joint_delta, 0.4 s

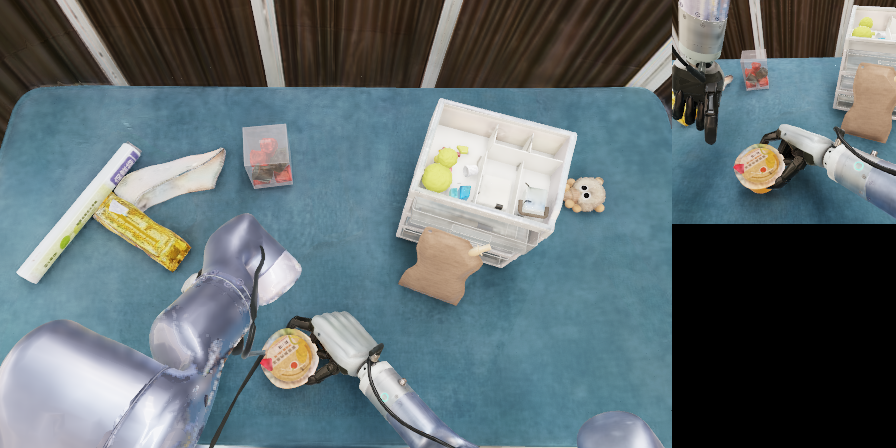R joints 47 -111 4 -78 -63 53 4, 304 49 46, -35 87 -35, 93 38 0, 57, tips -27 91 126, -39 137 139, -37 82 86, -50 86 73, -62 84 60. L joints -123 -94 34 -59 21 -50 -59, 316 139 121, -70 -28 -66, 55 38 -74, 42, tips 4 94 120, 22 130 142, 25 85 86, 40 87 72, 54 84 62. Camera 232 -14 857, 36 0 -93, 4 -100 1

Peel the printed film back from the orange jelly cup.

R522471499564467475548454t500500500i500500500 L500489495519497489498505t500500499i500499500
